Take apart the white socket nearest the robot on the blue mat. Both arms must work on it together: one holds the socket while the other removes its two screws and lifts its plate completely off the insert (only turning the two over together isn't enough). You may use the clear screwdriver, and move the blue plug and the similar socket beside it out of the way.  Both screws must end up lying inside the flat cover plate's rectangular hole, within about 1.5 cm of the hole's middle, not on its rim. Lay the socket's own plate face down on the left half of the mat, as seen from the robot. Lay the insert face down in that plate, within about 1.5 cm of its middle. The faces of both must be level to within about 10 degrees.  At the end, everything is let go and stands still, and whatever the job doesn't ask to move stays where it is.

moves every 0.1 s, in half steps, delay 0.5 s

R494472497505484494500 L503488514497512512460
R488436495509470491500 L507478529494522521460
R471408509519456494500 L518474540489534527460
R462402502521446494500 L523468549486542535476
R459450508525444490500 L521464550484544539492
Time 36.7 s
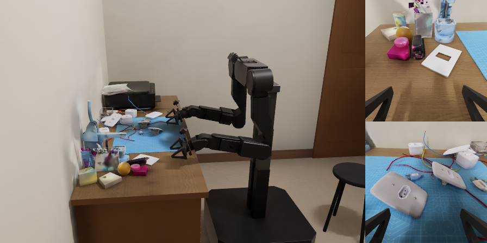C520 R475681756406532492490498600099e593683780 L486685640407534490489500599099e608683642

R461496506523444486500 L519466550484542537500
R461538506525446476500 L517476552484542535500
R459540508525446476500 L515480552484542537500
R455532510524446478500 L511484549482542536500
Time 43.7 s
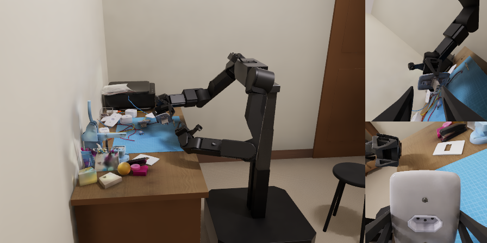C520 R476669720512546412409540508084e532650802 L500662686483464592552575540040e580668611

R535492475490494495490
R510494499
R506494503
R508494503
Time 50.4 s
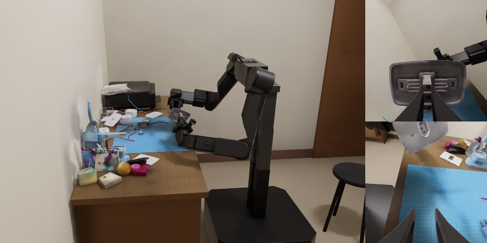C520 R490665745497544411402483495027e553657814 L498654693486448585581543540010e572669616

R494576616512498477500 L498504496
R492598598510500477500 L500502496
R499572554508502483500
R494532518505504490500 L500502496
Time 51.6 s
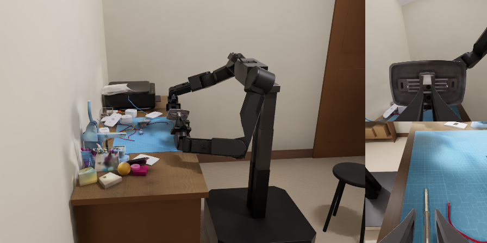C520 R488688789507547412400501492027e544625832 L496652687487441579593519530010e568667614

hold
R499508508
R499516512500498500500
R499524514
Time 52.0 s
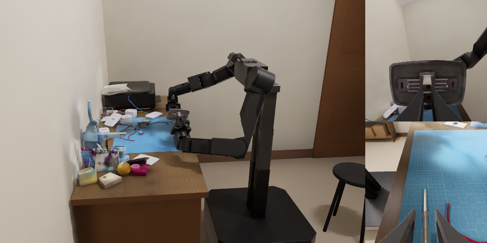C520 R487689789507547412400501493027e543625831 L496651687487441579593519530010e568667614

R499524510502498498500
R501520508e481492490
R499512508500498500500e483488492
R501514512
R501518508
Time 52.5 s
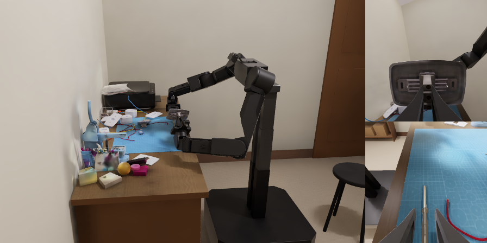C520 R487690790507547412400500492027e542624830 L496651687487441579593519530010e568667614

R502520498
R504516496
R506512499
R506506503
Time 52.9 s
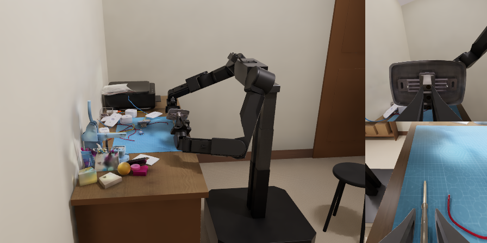C520 R487694792509547412400500490027e539624828 L496651687487441579593519530010e568667614

R508506503e496494500
R508506503
R503502506
R499496506
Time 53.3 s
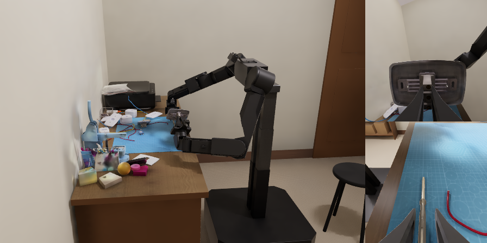C520 R486696792508547412400500490027e537624827 L496651687487441579593519530010e568667614

R500498504
hold
R496502502
R492504503
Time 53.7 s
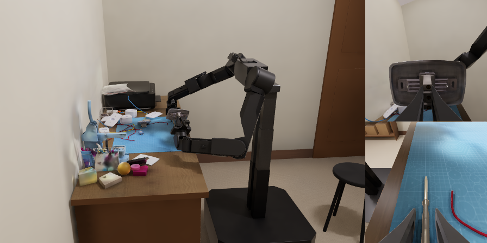C520 R487697791510547412401501489027e537624827 L496651687487441579593519530010e568667614

R496510504
R500518496
R503518490
R503522488
R505524490e482502484
